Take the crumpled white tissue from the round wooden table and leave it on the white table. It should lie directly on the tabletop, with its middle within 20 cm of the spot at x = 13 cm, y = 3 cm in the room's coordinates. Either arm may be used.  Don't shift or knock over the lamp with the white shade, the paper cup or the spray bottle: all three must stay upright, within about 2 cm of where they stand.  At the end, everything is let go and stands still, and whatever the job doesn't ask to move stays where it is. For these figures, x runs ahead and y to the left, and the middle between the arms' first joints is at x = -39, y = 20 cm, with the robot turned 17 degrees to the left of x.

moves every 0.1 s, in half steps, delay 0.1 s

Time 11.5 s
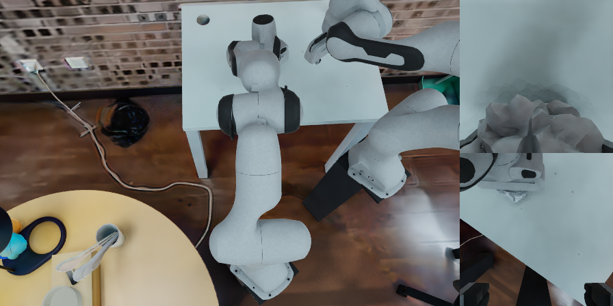C569 R579749430502600498578500563078e647662340 L537819451513598482581500559058e519709357

hold
hold
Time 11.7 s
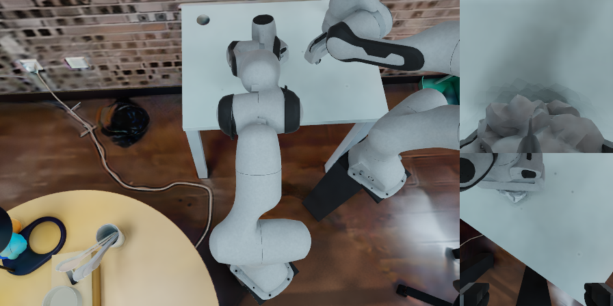C569 R579749430502600498578500563078e647662340 L537819452513598482581500559058e519709357

L501500498500500500520
L501500498500500500520
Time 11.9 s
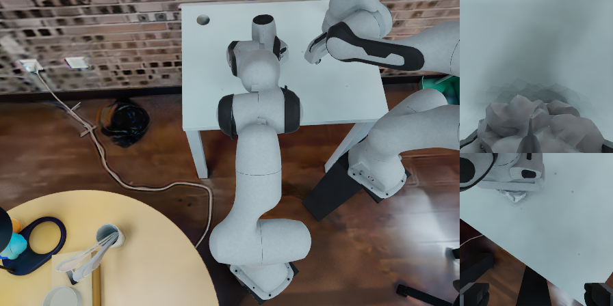C569 R579749430502600498578500563078e647662340 L537819452513598482581500559063e519709357

L501500498500502500510
hold
